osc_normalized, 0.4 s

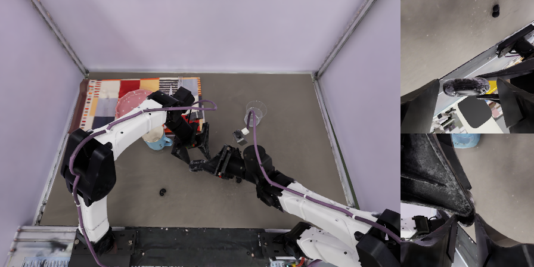R 228 -23 133, 48 77 -42, 11 -53 -84, 25. L 260 4 123, -27 -52 -81, -2 -84 55, 81. Camera 12 -10 801, 45 1 -89, 1 -100 0

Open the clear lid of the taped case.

[0.000, -0.001, -0.004, 0.000, -0.014, 0.008, 0.79, 0.001, 0.001, 0.004, 0.000, 0.000, 0.000, 0.09]
